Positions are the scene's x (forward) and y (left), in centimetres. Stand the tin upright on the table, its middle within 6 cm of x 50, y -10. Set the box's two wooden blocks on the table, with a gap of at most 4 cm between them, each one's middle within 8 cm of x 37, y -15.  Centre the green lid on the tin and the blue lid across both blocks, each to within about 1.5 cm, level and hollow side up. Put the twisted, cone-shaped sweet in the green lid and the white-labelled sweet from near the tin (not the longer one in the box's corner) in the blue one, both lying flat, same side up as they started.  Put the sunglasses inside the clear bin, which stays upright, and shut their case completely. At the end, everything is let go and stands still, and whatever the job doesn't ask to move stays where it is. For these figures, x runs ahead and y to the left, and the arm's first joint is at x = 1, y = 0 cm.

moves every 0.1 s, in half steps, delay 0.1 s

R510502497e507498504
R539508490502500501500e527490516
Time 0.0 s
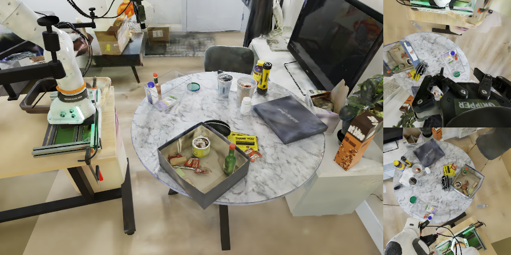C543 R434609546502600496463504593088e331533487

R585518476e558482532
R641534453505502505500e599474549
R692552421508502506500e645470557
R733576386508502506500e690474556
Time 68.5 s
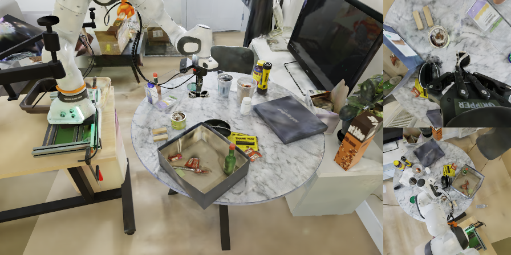C543 R501688521492599487502514599009e412553506

R430470574501492496491
R430470572501492496491
R432470571499490496491
R432470571499490496491
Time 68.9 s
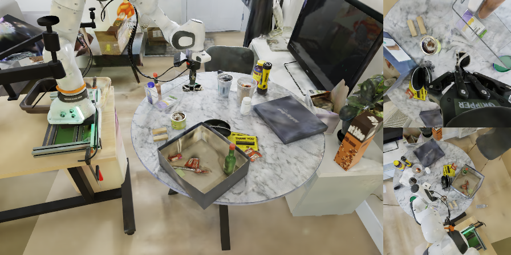C543 R492686533492599487498513599009e408550509

R432470571499490496491
R431470569499490496492
R431468568499490496492
R430468566499490496492
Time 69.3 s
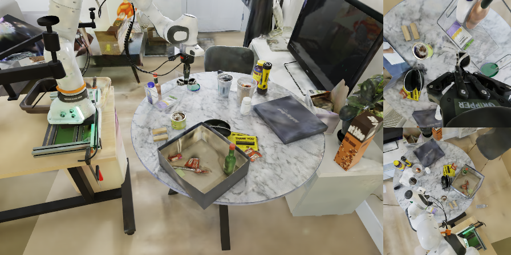C543 R484684546492599487494512599008e404548512

R430468566499492498492
R432472563498490499492
R438474555498490499492
R446478547499492498492
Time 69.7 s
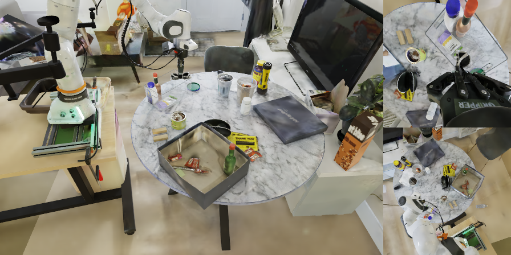C543 R476682558491599487491512599008e401546514

R453482535499492496492
R463482524499494496492
R469490514499494496492
R475496507
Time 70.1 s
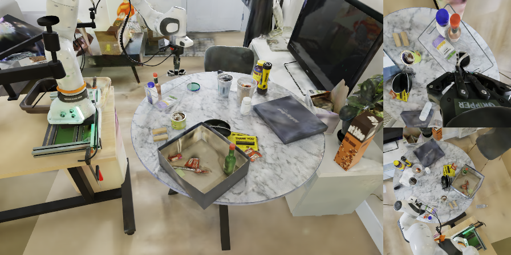C543 R471682564491599487488511599008e399546516

R480500501
R484504502
R486506504
R487510507499496496492
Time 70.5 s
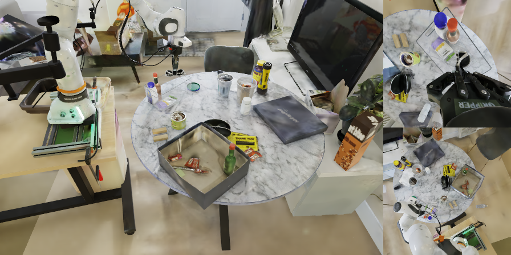C543 R469683565491599487488512598008e399546516

R490512509501496496492
R492510508501496496492
R495506505500496494492
R499500504500496494492
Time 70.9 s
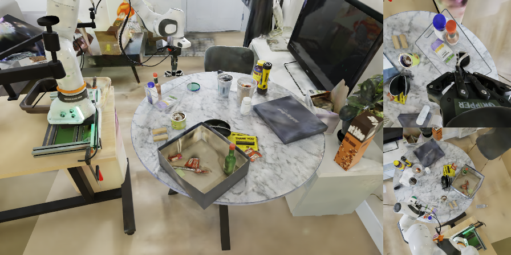C543 R467685565490598486487513598008e399547517

R502498506502496493492
R502496506502496493492
R502496506502496493492
R499498502500498494492
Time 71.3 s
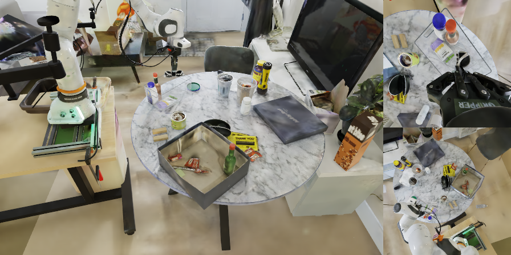C543 R468685566491599486486513598008e400547517

R498498499
R497496497
R498494494
R498492494
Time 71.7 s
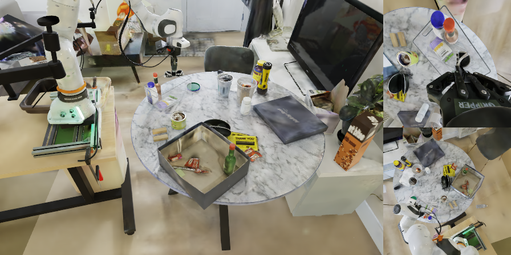C543 R468686566493599486486513598008e399546517

R499494496
R498496499
R498498501
hold
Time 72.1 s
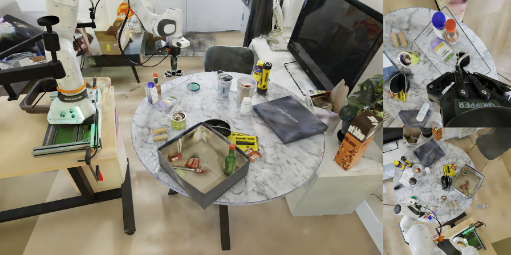C543 R468685566493599486486513598008e399546517

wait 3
R501520502
R501538502
R501564504
R503584503
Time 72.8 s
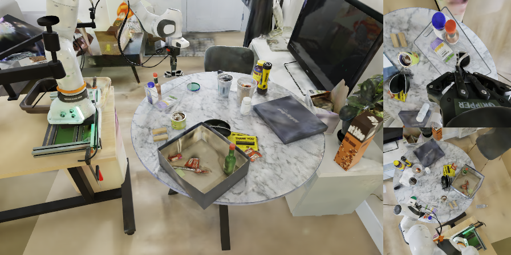C543 R467687566493599486486513598008e400547517

R505598505
R507604504
R511600501
R515590502
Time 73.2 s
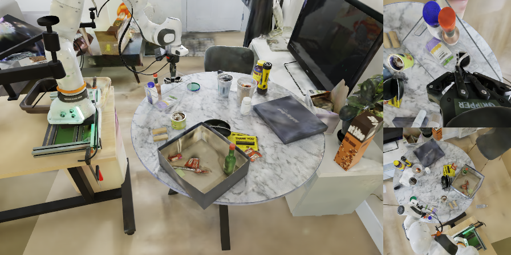C543 R465700566493599487486512598008e405552520

R519574503
R522562507
R522552507
R520544507
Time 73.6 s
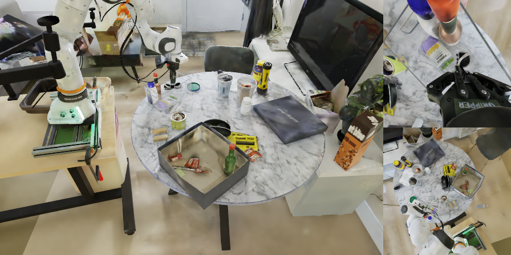C543 R465708565492599487486512598008e409557522

R520540507
R518532506
R518532506
R518532506
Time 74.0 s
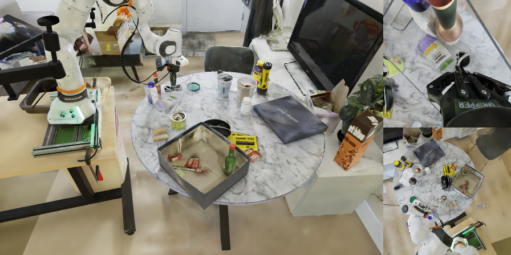C543 R465712566492599487486511598008e411559523

R519534503
R519532503
R519528503
R517522504
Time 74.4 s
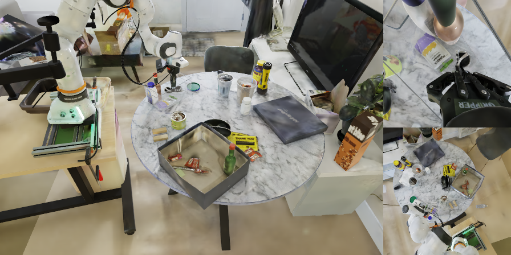C543 R465714566492599487486511598008e412561523

R517518504
R517516504
R517516504498500499516
R515514502498500499516
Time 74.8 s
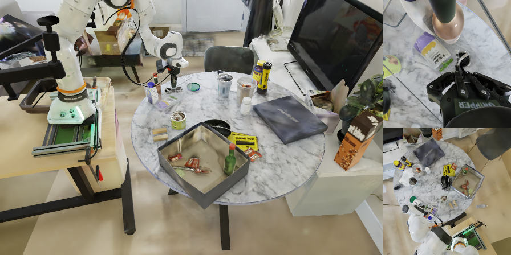C543 R466715566493599487486512598009e412562524

R509512502500500500515
R504508501500500500506
hold
hold
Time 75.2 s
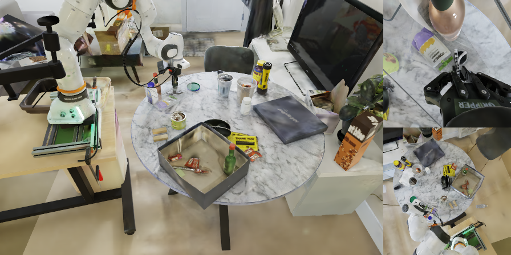C543 R468717566493599486486513598024e413563525

R498496501
R498496499
R498496499
R498496499
R498496499
R498496499
R498496499
R498496499
R498496499
R498496499
R498496499
R496496499
R496498499
R495498497
R495498497
R496500499
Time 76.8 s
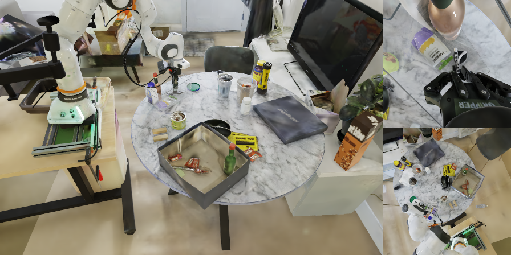C543 R468716566493599487486512598024e413563525

hold
hold
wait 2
R501474502
R500450500
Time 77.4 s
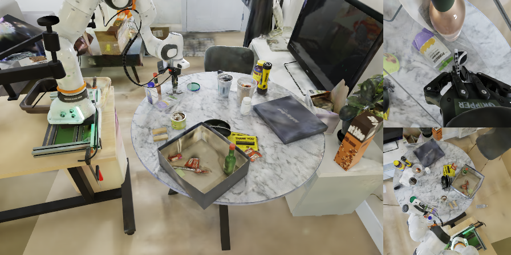C543 R467716566493599487486512598024e412562525

R500424500
R495408497
R490400494
R488398493
